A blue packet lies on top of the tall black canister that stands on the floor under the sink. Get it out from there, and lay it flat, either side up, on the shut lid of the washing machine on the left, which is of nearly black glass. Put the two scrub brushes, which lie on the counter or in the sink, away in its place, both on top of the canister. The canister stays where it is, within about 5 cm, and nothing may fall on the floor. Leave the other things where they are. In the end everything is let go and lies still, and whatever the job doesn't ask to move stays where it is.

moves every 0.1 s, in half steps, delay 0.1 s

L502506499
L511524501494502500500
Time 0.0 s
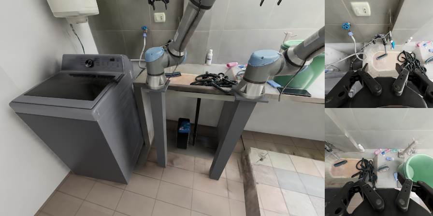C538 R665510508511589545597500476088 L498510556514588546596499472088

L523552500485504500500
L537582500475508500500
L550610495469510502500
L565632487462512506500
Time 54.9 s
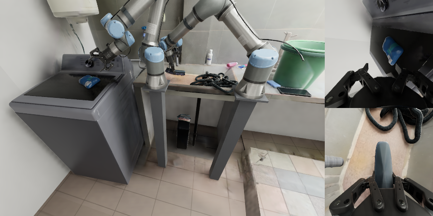C538 R527632560528596497498497400049 L381578470414550492549586514088

R520428397494514510490
R520428395494514510490
R518428396494514510490
R513428395494514508490
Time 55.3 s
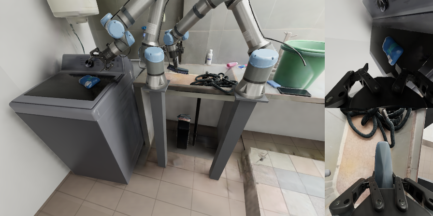C538 R531619541522597490489492401049 L381578470414550492549586514088

R513428395494514508490
R513428395494514508490
R513428395494512508490
R513428395496512507490
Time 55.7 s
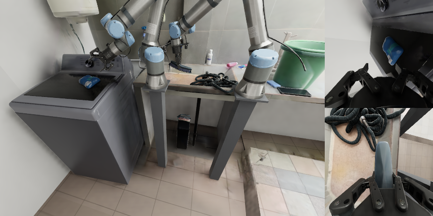C538 R534606522516598484480488403048 L381578470414550492549586514088

R513428395496512507490
R513428395494512510490
R513428395494512510490
R509456433495508505490
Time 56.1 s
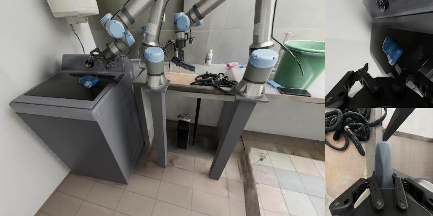C538 R537593503509598480474483405048 L381578470414550492549586514088

R503482472
hold
hold
hold
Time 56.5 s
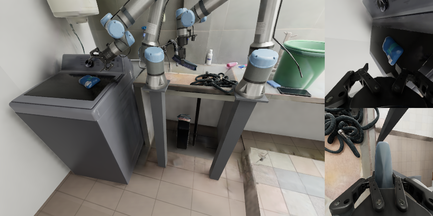C538 R538588497507597479471481406048 L381578470414550492549586514088

hold
R496518493
R490562470498500494490
R487622435498500486490
R495676402496498478490
R517708376497498474490
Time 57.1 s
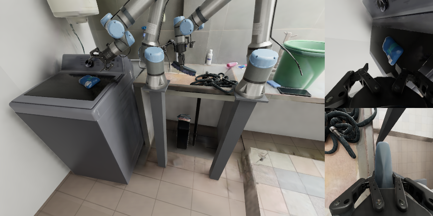C538 R536603490512597478471482406048 L381578470414550492549586514088

R549720359499500471490
R583712354502500468490
R612688362504500468490
R626654382506498469490
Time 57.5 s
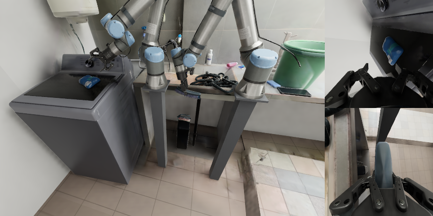C538 R546641465529593478468488406048 L381578470414550492549586514088

R627616408508498475490
R607580436507498481490
R573544464505498488490
R533518483502500493490
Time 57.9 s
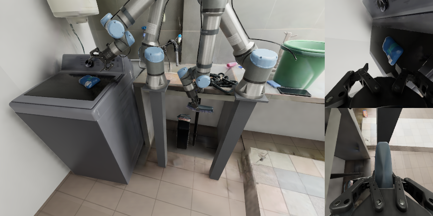C538 R567662449543588482468496405048 L381578470414550492549586514088

R509504495
hold
hold
hold
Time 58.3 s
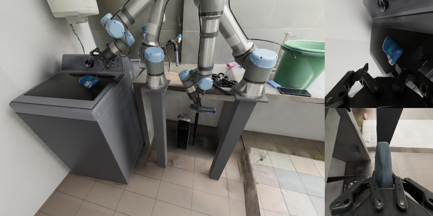C538 R569663448545588482468498405048 L381578470414550492549586514088

R495508503502498501490
R480534511
R459574523503494503490
R445616533503492503490
R443650544505490503490
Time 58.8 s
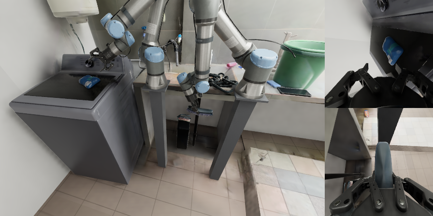C538 R564671450544589485470499405048 L381578470414550492549586514088

R451680550505490503490
R467700554507490502490
R487712553507490504490
R509708549507490502490
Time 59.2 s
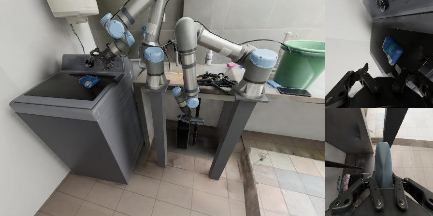C538 R556704459543590491476501403048 L381578470414550492549586514088

R528694544505490503490
R538668535504490501490
R540628527504492501490
R529580515
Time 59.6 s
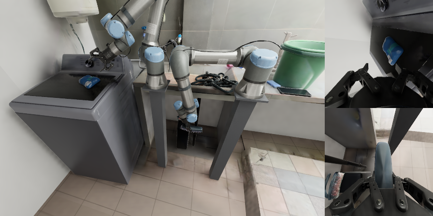C538 R560738467542591496482504402048 L381578470414550492549586514088

R514534507
R502508501
hold
hold
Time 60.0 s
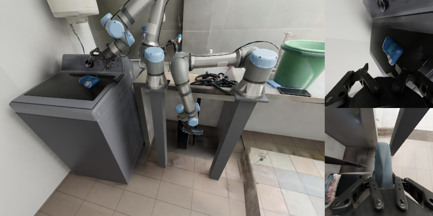C538 R563746468542591498483505402048 L381578470414550492549586514088

hold
R494508510
R480528534
R463554572498496499490
R454574607497494497490
R451580635495492495490
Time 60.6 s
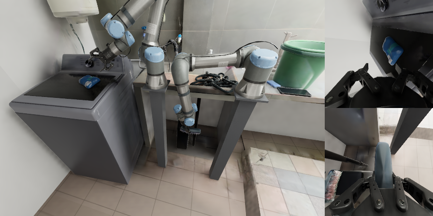C538 R558752477542591498485505401048 L381578470414550492549586514088

R460576653495492495490
R472564659495492495490
R488550648495494495490
R497534623495496495490
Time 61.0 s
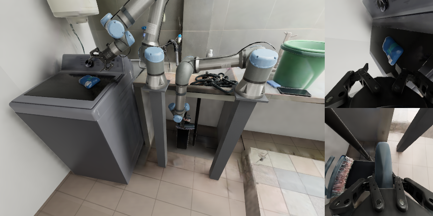C538 R551765504545589497490502401048 L381578470414550492549586514088

R505520579495498497490
R505508534
R504502507
hold
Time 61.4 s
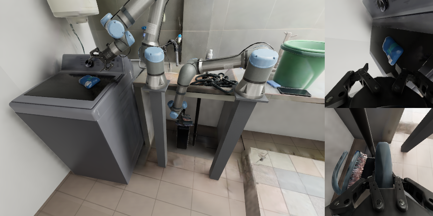C538 R551768517546588495491500400048 L381578470414550492549586514088

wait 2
R502502499
R502504501
R502506501
R501506502
R501506502
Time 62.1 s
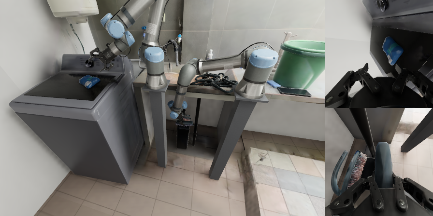C538 R551769518547588495491499400048 L381578470414550492549586514088

R499506502
R501506502
R501504502
R501504502
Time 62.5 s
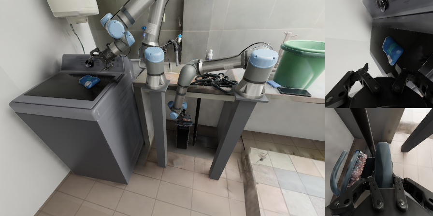C538 R551770518547588495491499400048 L381578470414550492549586514088

R499506504
R501506502502498499490
R501506502
R501504502
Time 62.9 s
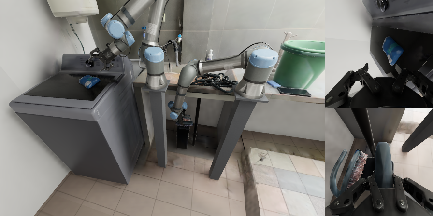C538 R552771518547588496491500400048 L381578470414550492549586514088

R501506502
R500504500
R500504500
R498504501
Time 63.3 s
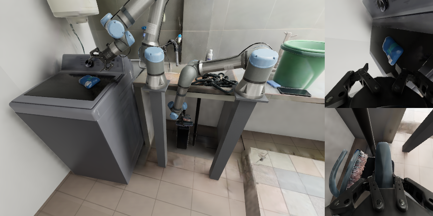C538 R552771519547588496492500400048 L381578470414550492549586514088

R498506501
R498506501
R500506500
R500506500
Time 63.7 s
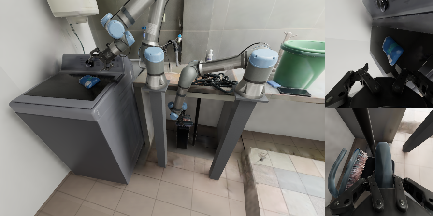C538 R552772519547588496492500400048 L381578470414550492549586514088

R500506500
R500506500
R500506500
R500506500
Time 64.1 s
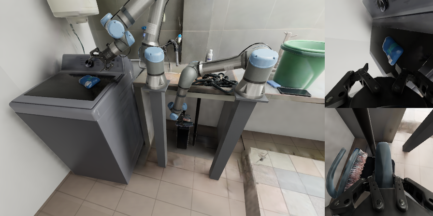C538 R552773519547588496492500400048 L381578470414550492549586514088

R500506500
R500506500
R500506500
R500506500
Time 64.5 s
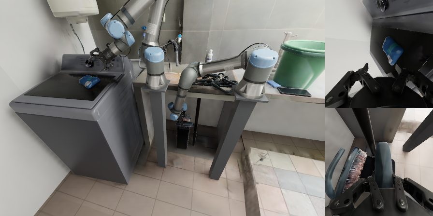C538 R552774519547588496492500400048 L381578470414550492549586514088

R500504500
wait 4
R500502500
R500504500
R500506500
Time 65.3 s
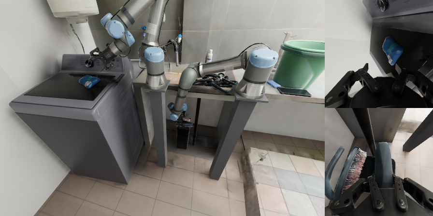C538 R552775519547588496492500400048 L381578470414550492549586514088

R500506500
R500500500
R500500500
R500498500
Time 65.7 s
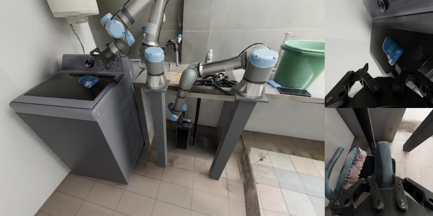C538 R552776519547588496492500400048 L381578470414550492549586514088

hold
hold
hold
R500498500500500500518
R500496500500500500518
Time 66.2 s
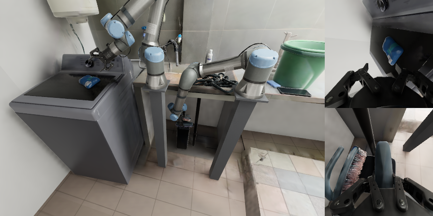C538 R552776519547588496492500400048 L381578470414550492549586514088

R498494501500500500518
R496492501500500500515
R498480501
R500468500
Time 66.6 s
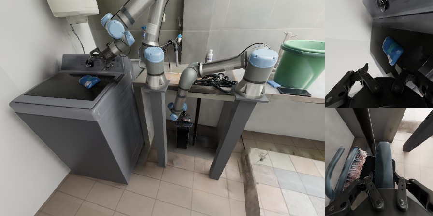C538 R552775519547588496492500400066 L381578470414550492549586514088

R497450497
R497442495500498500500
R494442479500482500500
R489448466500466500500
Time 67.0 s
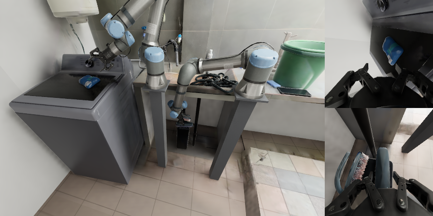C538 R552766518547588497493500400066 L381578470414550492549586514088

R487454450499456498500
R488454445499456498500
R495456441501456498500
R499454442501456498500
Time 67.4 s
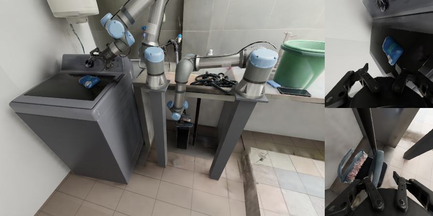C538 R550757509547588509519500402066 L381578470414550492549586514088

R505460447501458498500
R504464453501460498500
R503480472501476498500
R499490488499490498500
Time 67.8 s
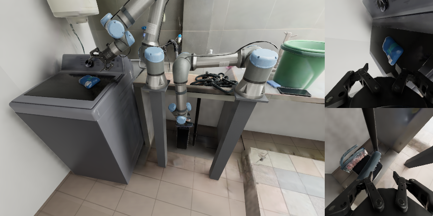C538 R551750500545587522543500410066 L381578470414550492549586514088

hold
hold
hold
hold
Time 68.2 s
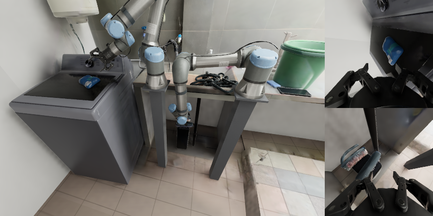C538 R551750499545587522545500411066 L381578470414550492549586514088

hold
hold
hold
hold
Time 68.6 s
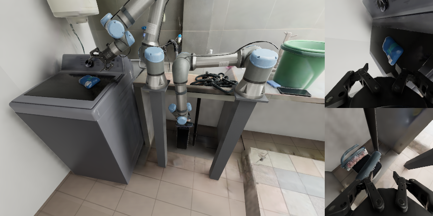C538 R551750499545587522545500411066 L381578470414550492549586514088

hold
hold
hold
hold
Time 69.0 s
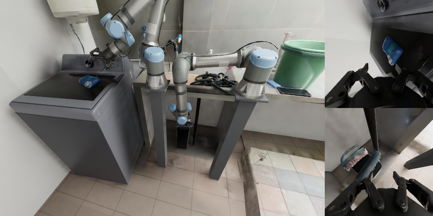C538 R551750499545587522545500411066 L381578470414550492549586514088

hold
hold
hold
hold
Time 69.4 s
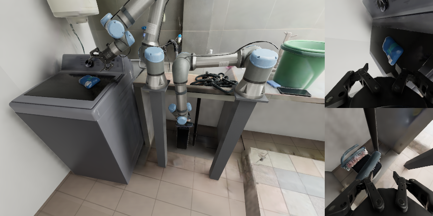C538 R551750499545587522545500411066 L381578470414550492549586514088

done
